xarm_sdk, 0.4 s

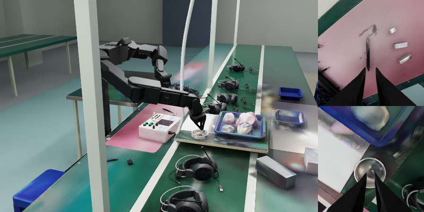R 627 -176 115, 25 20 -95, 60 -80 -1, 19. L 270 270 73, 12 -8 -99, -50 -87 1, 23. Camera 954 -1725 812, -33 88 -34, 94 35 0
right.set_servo_cartesian([626.6, -175.6, 115.3, -179.4, -18.8, 37.0])
right.set_gripper_position(160)
left.set_servo_cartesian([269.9, 269.7, 73.4, 179.4, -8.5, -29.9])
left.set_gripper_position(198)

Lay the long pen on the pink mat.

right.set_servo_cartesian([629.5, -187.9, 139.0, -179.9, -19.5, 35.9])
right.set_gripper_position(166)
left.set_servo_cartesian([275.1, 272.0, 103.3, 180.1, -10.1, -29.5])
left.set_gripper_position(211)
